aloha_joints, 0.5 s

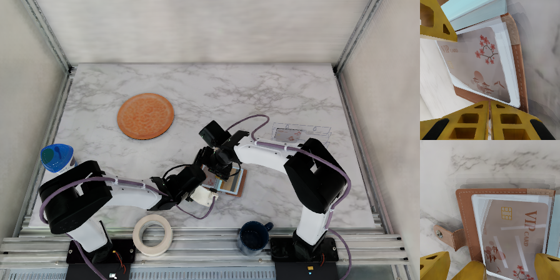R joints 46 103 63 -31 -9 67, 254 -14 33, 11 34 -94, -35 -87 -35, 67. L joints -59 93 35 8 -21 72, 232 20 18, 59 -34 -73, -60 42 -68, 0. Camera -164 -6 944, 51 -2 -86, -1 -100 1
[-1.025, 1.630, 0.604, 0.148, -0.364, 1.255, 0.00, 0.803, 1.801, 1.107, -0.546, -0.163, 1.168, 0.72]

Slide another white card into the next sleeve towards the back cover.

[-1.031, 1.668, 0.602, 0.142, -0.333, 1.255, 0.00, 0.803, 1.834, 1.113, -0.548, -0.163, 1.169, 0.72]
